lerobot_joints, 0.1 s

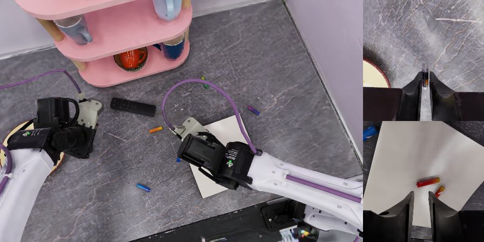R joints 50 91 60 -44 19 16, 221 -106 64, 40 -1 -92, 49 -84 22, 20. L joints -10 100 70 -45 5 24, 338 245 61, 24 -14 -96, -56 -82 -2, 9. Camera 155 13 746, 27 -8 -96, -26 -97 1
{"right_j1.pos": 49.5, "right_j2.pos": 91.3, "right_j3.pos": 59.6, "right_j4.pos": -43.5, "right_j5.pos": 18.7, "right_j6.pos": 15.5, "right_grip.pos": 24, "left_j1.pos": -9.9, "left_j2.pos": 100.0, "left_j3.pos": 70.3, "left_j4.pos": -44.8, "left_j5.pos": 5.0, "left_j6.pos": 24.2, "left_grip.pos": 11}

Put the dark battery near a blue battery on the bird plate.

{"right_j1.pos": 50.7, "right_j2.pos": 93.2, "right_j3.pos": 61.5, "right_j4.pos": -45.1, "right_j5.pos": 17.1, "right_j6.pos": 8.5, "right_grip.pos": 24, "left_j1.pos": -4.3, "left_j2.pos": 99.8, "left_j3.pos": 71.5, "left_j4.pos": -47.7, "left_j5.pos": 9.6, "left_j6.pos": 33.9, "left_grip.pos": 0}
